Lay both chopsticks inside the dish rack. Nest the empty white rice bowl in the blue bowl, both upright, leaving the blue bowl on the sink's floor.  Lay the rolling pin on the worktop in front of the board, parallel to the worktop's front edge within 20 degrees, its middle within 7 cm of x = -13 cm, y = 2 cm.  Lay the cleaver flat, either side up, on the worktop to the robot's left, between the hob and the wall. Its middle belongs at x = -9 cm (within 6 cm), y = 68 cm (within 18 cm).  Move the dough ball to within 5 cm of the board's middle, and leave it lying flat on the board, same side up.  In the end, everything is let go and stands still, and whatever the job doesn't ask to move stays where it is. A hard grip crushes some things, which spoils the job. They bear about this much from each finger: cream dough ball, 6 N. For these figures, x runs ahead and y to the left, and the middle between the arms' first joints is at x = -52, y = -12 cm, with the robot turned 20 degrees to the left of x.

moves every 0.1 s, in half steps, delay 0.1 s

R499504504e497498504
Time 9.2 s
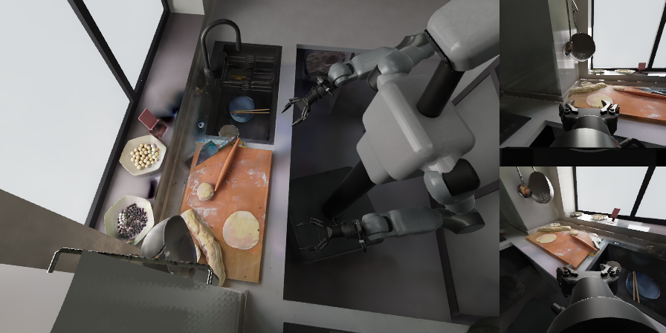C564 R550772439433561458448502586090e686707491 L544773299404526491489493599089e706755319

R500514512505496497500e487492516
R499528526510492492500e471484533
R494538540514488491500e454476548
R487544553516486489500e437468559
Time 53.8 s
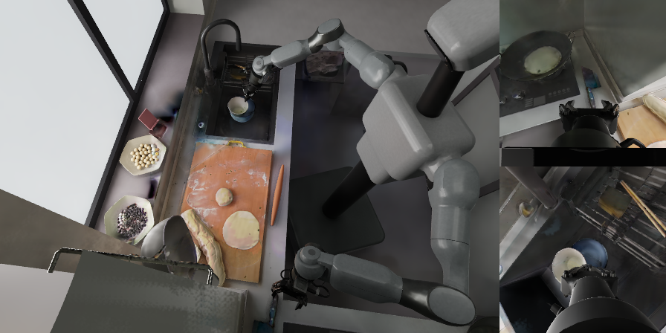C564 R491823512469595497576527559003e595710510 L533787236479585452406496534089e630697243

R514492552
R502492521
R496492509
R493492503
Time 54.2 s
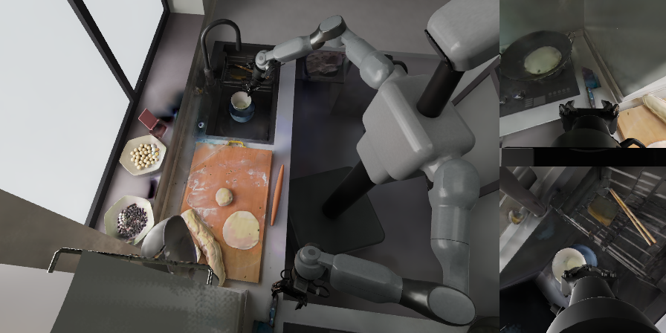C564 R495823521469595498577526559003e597708511 L533787236479585452406496534089e630697243

R492492500
R492492500
R492492500
R492492500
R494492501
R496496499
hold
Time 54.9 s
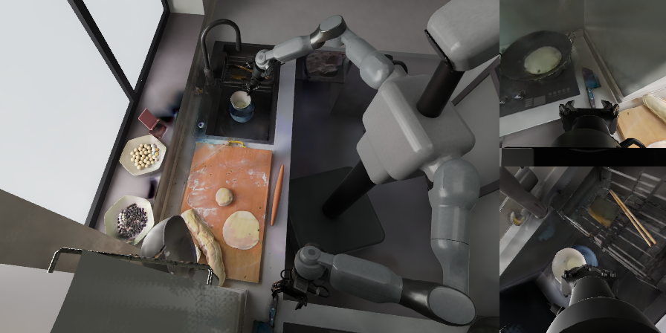C564 R494822521469595498577526558003e597708511 L533787236479585452406496534089e630697243

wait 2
R498516498500506500497
R501530496500514500497
R506556491500522498497
R508572489500528498497
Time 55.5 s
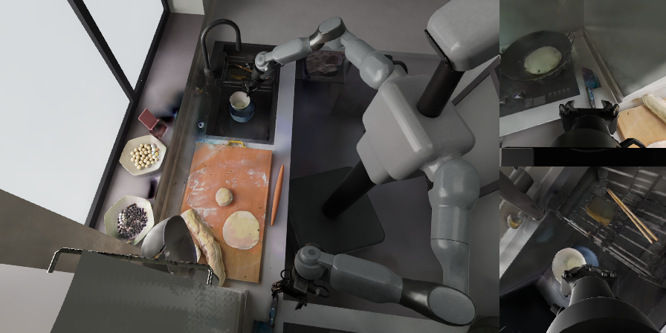C564 R493826521468595501580527553003e596711510 L533787236479585452406496534089e630697243

R507580485498522498497
R505576485496512499497
R503566495498506500497
R506558499e493552472
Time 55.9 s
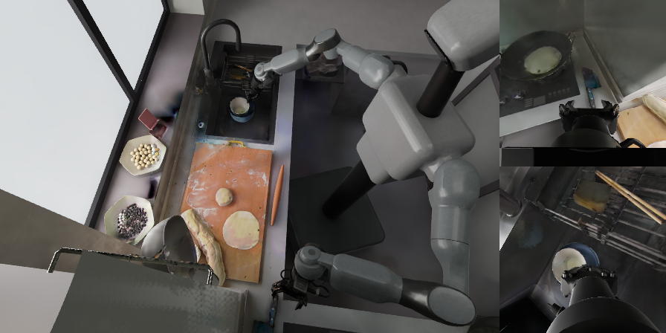C564 R493841520468595505587527542003e594722505 L533787236479585452406496534089e630697243

R505544497e496542477
R505536493
R505522497500500498514
R502510500500500498511
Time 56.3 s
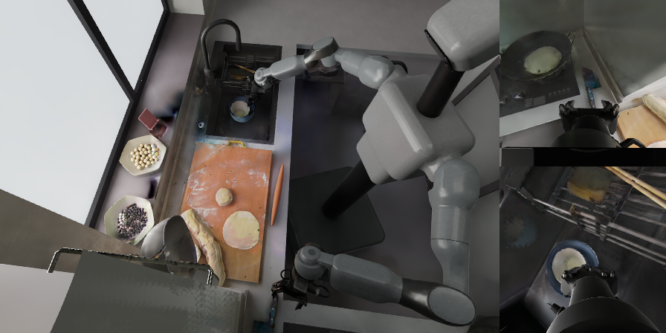C564 R494847520468595505587527541005e593727501 L533787236479585452406496534089e630697243

R502504498500500498509
R508506500
R508506500
R508506500
R506506499
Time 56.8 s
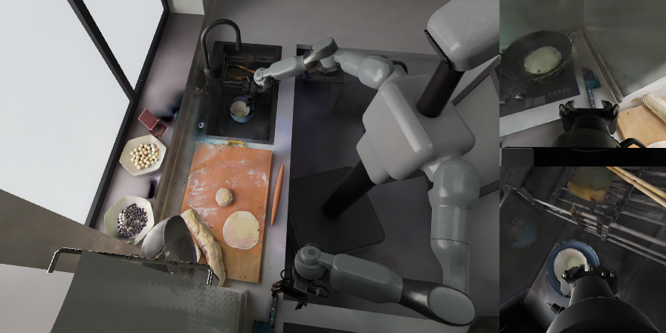C564 R493847520468595505587527541014e592728501 L533787236479585452406496534089e630697243

R506504501
R504502501
hold
hold
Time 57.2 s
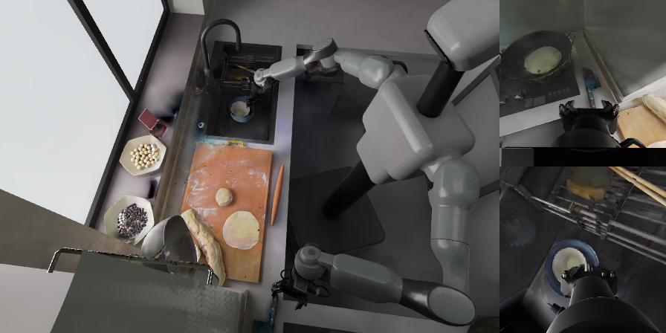C564 R494847520469595505587526542014e593727502 L533787236479585452406496534089e630697243

hold
R506480499
R513460496
R511436494500498502500
R511426494502496502500
R501418484502484500516
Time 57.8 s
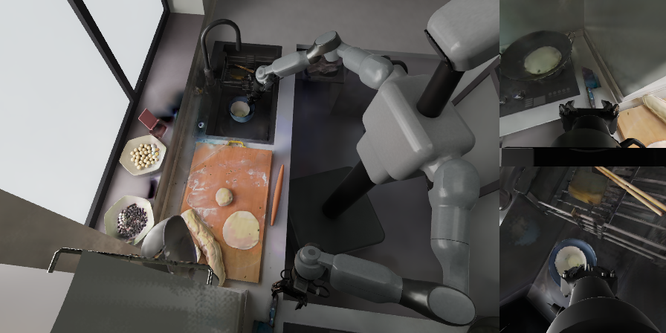C564 R496840518469595504587526542014e596721506 L533787236479585452406496534089e630697243

R489414471502474500516
R477418465500472502526
R475426464500470502517e508468512
R477444473502478502516e505482507
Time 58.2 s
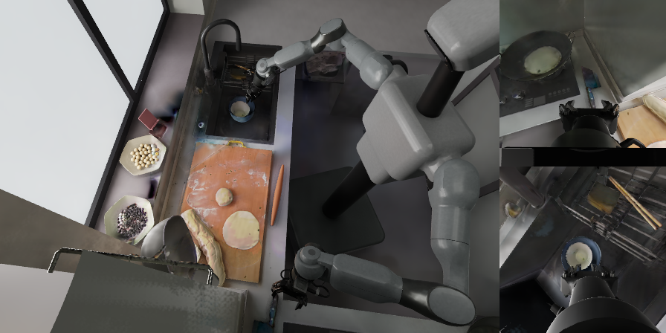C564 R495825511469595499579526556037e598711511 L533787236479585452406496534089e630697243

R484462480500488502508
R494482491500494500505
R492488498
R494494499
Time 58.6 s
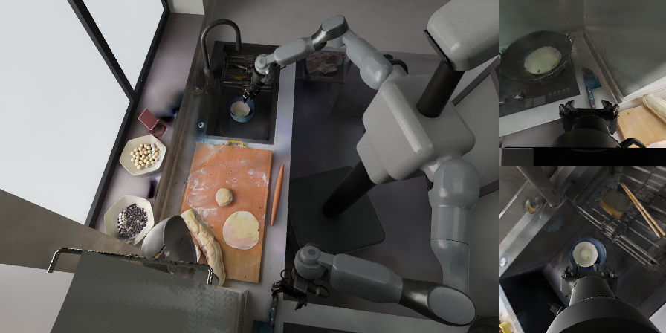C564 R493819508469595497574526562049e599708511 L533787236479585452406496534089e630697243

R496496497
R496496497
R496496499
hold
hold
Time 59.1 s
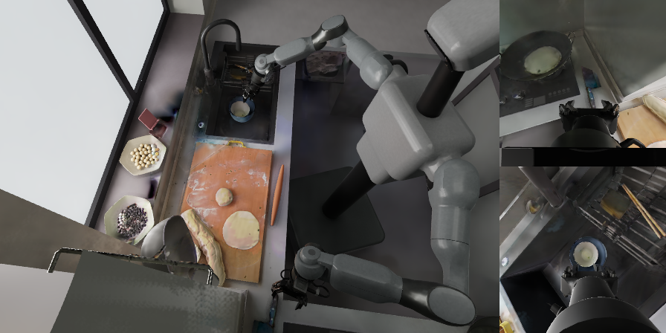C564 R493818507469595497574526562049e599708512 L533787236479585452406496534089e630697243

hold
hold
hold
hold
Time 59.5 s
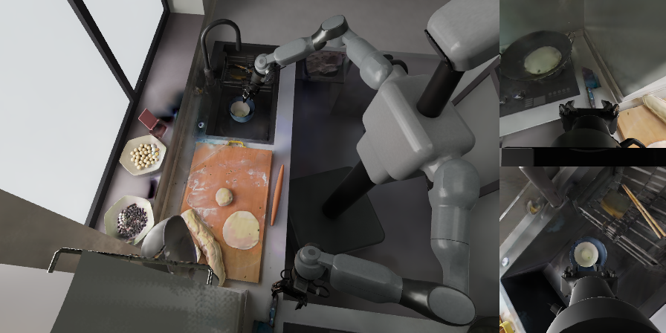C564 R493818507469595497574526562049e598708512 L533787236479585452406496534089e630697243

hold
hold
hold
hold
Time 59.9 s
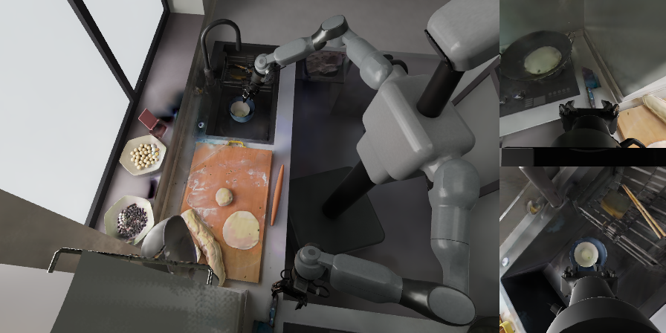C564 R493818507469595497574526562049e598708512 L533787236479585452406496534089e630697243

hold
hold
hold
hold
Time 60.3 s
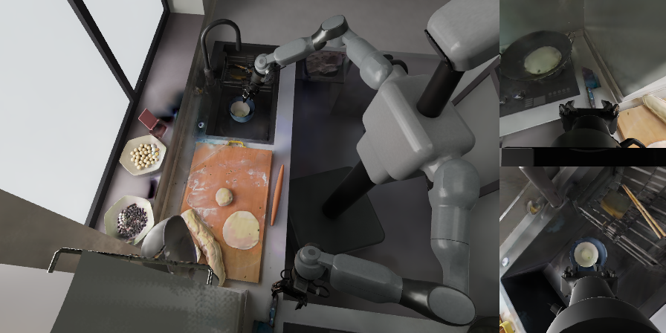C564 R493818507469595497574526562049e598708512 L533787236479585452406496534089e630697243

done
